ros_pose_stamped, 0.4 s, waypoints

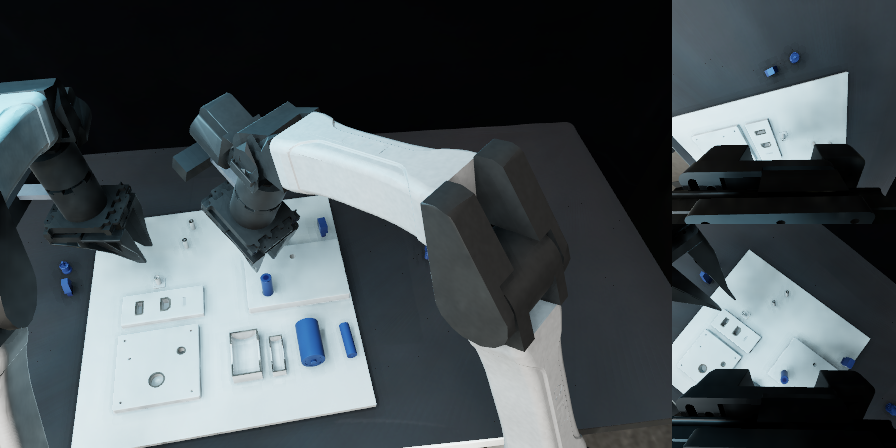R 349 28 102, 31 24 -92, 62 -78 1, 28. L 399 195 94, -2 -10 -100, 98 -21 0, 27. Camera -115 0 707, 64 -10 -76, -15 -99 0
right_pose: {position: {x: 0.3492, y: 0.0281, z: 0.1023}, orientation: {x: -0.925, y: -0.324, z: -0.190, w: 0.063}}
right_gripper: {position: 0.0279}
left_pose: {position: {x: 0.3987, y: 0.1954, z: 0.0942}, orientation: {x: 0.778, y: 0.627, z: -0.038, w: 0.031}}
left_gripper: {position: 0.0265}

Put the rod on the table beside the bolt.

right_pose: {position: {x: 0.3519, y: 0.0289, z: 0.0627}, orientation: {x: -0.931, y: -0.326, z: -0.159, w: 0.053}}
right_gripper: {position: 0.0275}
left_pose: {position: {x: 0.3986, y: 0.1954, z: 0.0943}, orientation: {x: 0.778, y: 0.626, z: -0.038, w: 0.031}}
